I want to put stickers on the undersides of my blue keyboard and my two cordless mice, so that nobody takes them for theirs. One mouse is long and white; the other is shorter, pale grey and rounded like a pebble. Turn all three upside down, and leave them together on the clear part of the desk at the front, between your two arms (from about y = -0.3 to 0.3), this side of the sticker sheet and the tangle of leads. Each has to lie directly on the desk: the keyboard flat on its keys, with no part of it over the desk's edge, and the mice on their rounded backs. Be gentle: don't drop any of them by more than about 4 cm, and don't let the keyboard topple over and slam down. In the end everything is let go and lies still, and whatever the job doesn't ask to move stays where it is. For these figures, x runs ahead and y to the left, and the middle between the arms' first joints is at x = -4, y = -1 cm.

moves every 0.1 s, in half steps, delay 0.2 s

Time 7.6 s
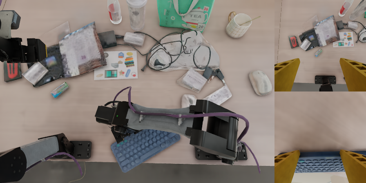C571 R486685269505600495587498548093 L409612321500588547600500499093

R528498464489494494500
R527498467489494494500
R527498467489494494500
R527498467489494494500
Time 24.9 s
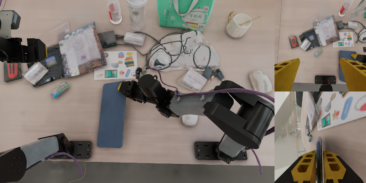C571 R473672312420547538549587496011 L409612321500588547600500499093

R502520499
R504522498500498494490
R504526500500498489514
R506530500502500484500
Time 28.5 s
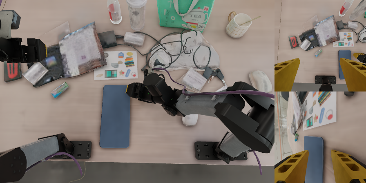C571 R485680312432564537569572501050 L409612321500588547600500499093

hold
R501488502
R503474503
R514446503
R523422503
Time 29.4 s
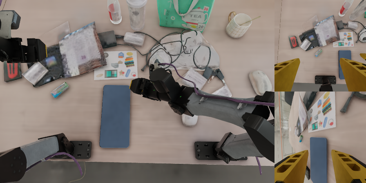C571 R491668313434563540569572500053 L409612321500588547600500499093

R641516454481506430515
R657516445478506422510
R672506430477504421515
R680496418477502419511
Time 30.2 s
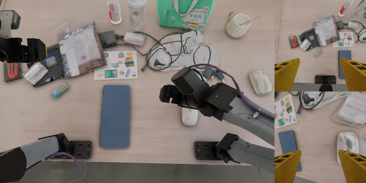C571 R531663298482593533596524488088 L409612321500588547600500499093

R563490465487496469500
R537492480491496480500
R520490491495498487500
R512490497496498491500
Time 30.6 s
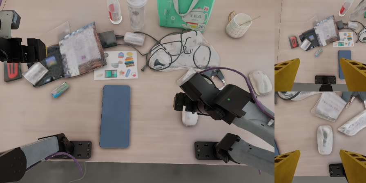C571 R544662291500596527599504488092 L409612321500588547600500499093

R508490499497498493500
R506490500498498494500
R506494500
R506498498
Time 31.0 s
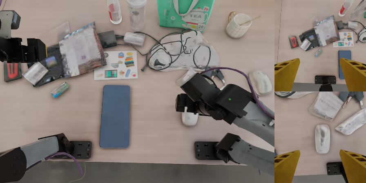C571 R545661290502597526599501489092 L409612321500588547600500499093

R504502498
hold
hold
hold
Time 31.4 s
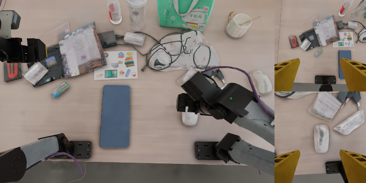C571 R546660290503597525599499490092 L409612321500588547600500499093

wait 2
R499510503 L508504514503498497500
R500518504 L513510527508498492500
R502544510 L535524563517494480500
R505572513 L557536595525492468500
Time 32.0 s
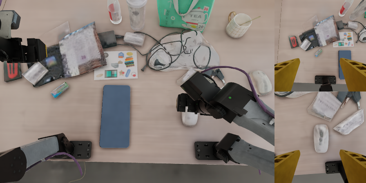C571 R546660290504597525599499490092 L409612321501588547600500499093

R506592515 L592540622534490451500
R501594517 L614536637542488441500
R492580523505496507500 L631534631542490430500
R487570525506496508500 L640530621542490424500
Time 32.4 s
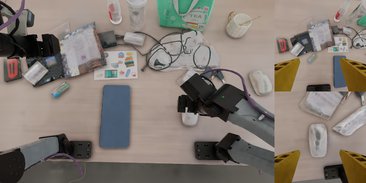C571 R549670290507597522599495488092 L418621331511584552599486501093

R486560523506496508500 L647520597537494417500
R484554520506496508500 L654512577533500414500
R488544514506496508500 L656506547526506413500
R489534509503498507500 L656500526522512413500
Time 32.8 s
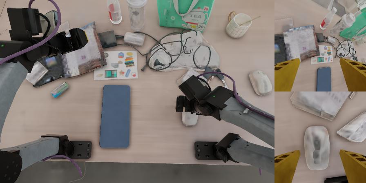C571 R550679293508597522599495489092 L439633344534570562589455502093

R491524504503498507500 L653494492516518413500
R493520499500498506500 L647490469511522413500
R496516495 L637484438503528414500
R497516493 L626478417499532416500
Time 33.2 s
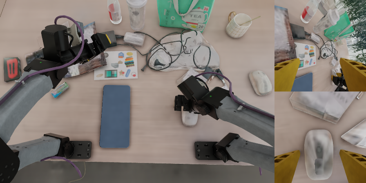C571 R549682296506597525599496489092 L461642343560551562566425497093

R496518491 L608470392494538418500
R496516491 L595466371491542421500
R496514491 L573458363488544431500
R495508493 L554454365489544437500
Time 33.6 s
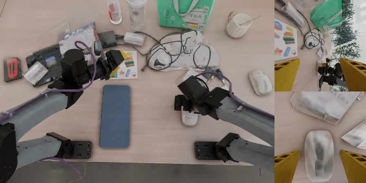C571 R549683296506597525599497490092 L480647328583529548535406497093

R495504498 L533448397494534450500
R497502499 L519452422499528461500
R499500498500500500460 L512456456502518473500
R501502497500500500460 L506466474506512482500
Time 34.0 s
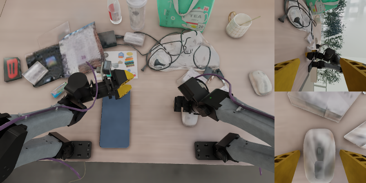C571 R548684295504597524599498490092 L487647309595511530510401503093

R501502497500500500478 L504478483504508490500
R501500497500500500487 L503486486504506494500
R501502497499500498487 L502492488504504494500
R501500497499500498487 L502492488504504494500
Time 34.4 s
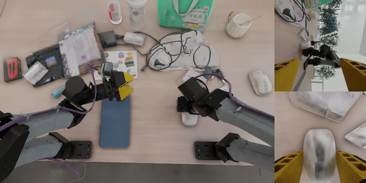C571 R548684295504597524599499490066 L488643306596503526503400503093

L502492490505504496500
L502494495
hold
hold
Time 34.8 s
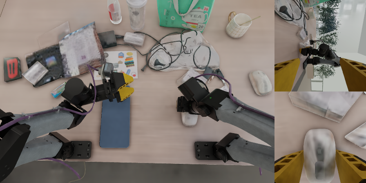C571 R548684295504597524599499490066 L489642305597501525501400501093

hold
hold
hold
hold
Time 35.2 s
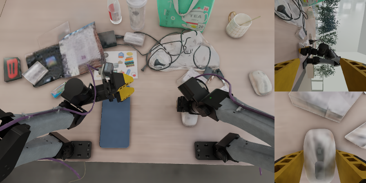C571 R548684295504597524599499490066 L489642304597500524500400500093

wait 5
R500490504
R498480505
R494446511
R491414515
R485378521504502505490
R485362517506502508490
R475380517506508519490
R463404520506514530490
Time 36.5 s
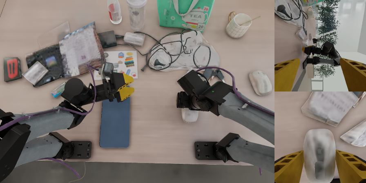C571 R546674298504597525599499490066 L489642304597500524500400500093

R430444540507520553490
R400462566512526575490
R367472597518528599490
R343474622525526615490
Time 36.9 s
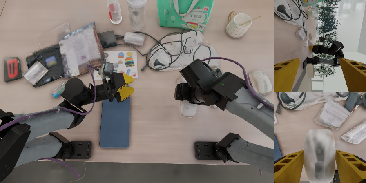C571 R541663301494596527598511484066 L489642304597500524500400500093

R343466618525518622490
R348440614529510627490
R365402598535500629490
R383376582539490629490
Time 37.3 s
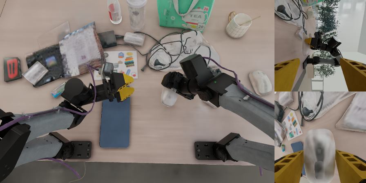C571 R525667313460585534581551470066 L489642304597500524500400500093

R410358549540478622490
R429344521544468616490
R450342490547460602490
R467346468548454588490
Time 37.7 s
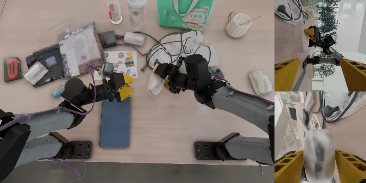C571 R512664322426553542544585471066 L489642304597500524500400500093

R479362461546458569490
R488380462543464551490
R491400469539474536490
R495422478532482524490
